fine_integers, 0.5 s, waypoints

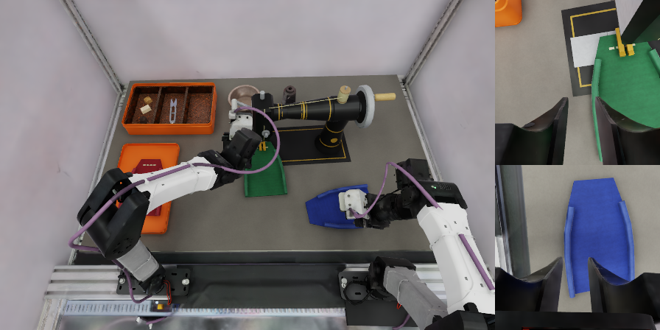R 161 -246 114, 15 59 -80, 98 1 19, 29. L 361 76 103, 79 -1 -61, -5 -100 -5, 30. Camera -100 10 858, 49 4 -87, 2 -100 -4
16083,-24606,11362,-18504,-19886,-7988,2902,36122,7604,10343,-27974,1070,-13799,3018

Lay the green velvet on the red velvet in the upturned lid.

16083,-24603,11363,-18500,-19883,-7993,2778,35045,5875,5353,-28716,983,-13277,2912
